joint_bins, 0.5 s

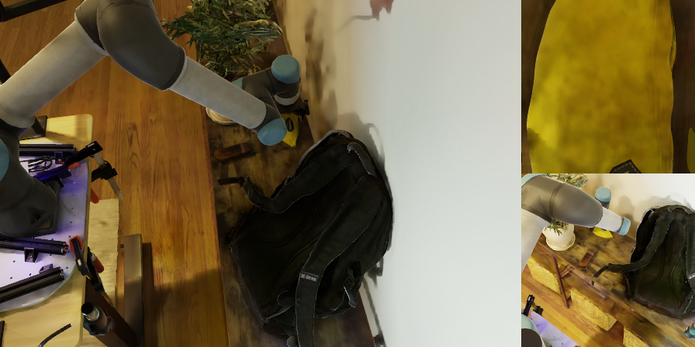R joints -173 -30 78 -146 -78 -71, 736 282 350, 11 23 -97, 98 -20 7, 85. Camera 469 -583 1333, 11 56 -82, 98 -20 0

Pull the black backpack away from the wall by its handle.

123 117 136 131 129 123 255
